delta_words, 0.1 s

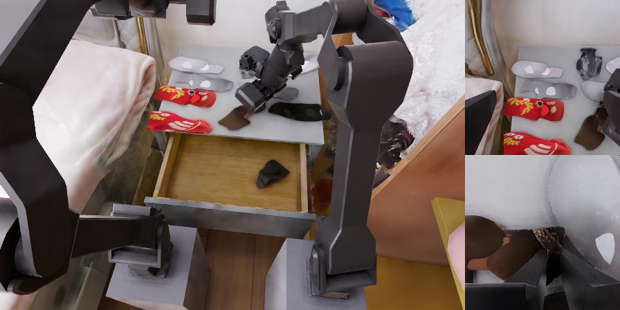R 76 533 528, -22 95 20, 69 1 72, 8. L -111 267 472, 9 66 75, 99 0 -11, 86. Camera 879, 0 84 55, 100 0 0

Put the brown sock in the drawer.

R up 13 tipaway 0 close 8 L right 0 open 1
